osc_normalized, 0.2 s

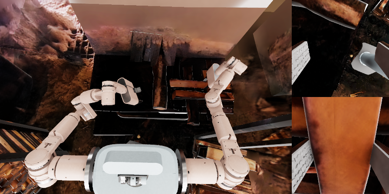R 573 -490 111, -5 11 -99, -100 0 5, 62. L 408 21 281, 16 -38 -91, -93 -37 0, 82. Camera 76 -30 1238, 32 0 -95, 2 -100 1

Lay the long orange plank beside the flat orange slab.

[0.005, 0.000, -0.016, -0.001, 0.006, 0.006, 0.48, 0.000, 0.000, 0.000, 0.000, 0.000, 0.000, -1.00]
